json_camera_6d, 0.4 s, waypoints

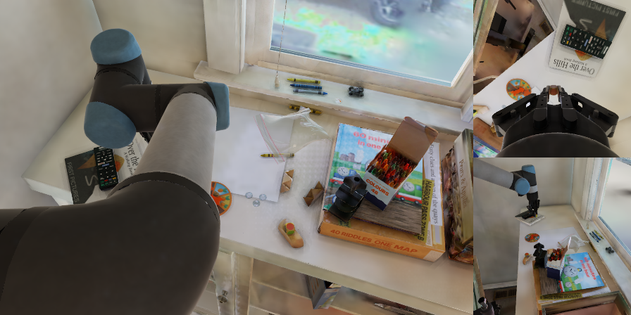R -182 -21 847, 6 56 83, -61 -63 47, 18. Camera 770, 0 -60 -80
{"arm": {"position": [-0.182, -0.021, 0.847], "rotation": [-0.789, 0.535, -0.302, -0.611, -0.634, 0.473], "gripper": 0.018}}

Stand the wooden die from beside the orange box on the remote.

{"arm": {"position": [-0.324, -0.006, 0.869], "rotation": [-0.762, 0.562, -0.322, -0.645, -0.612, 0.457], "gripper": 0.000}}
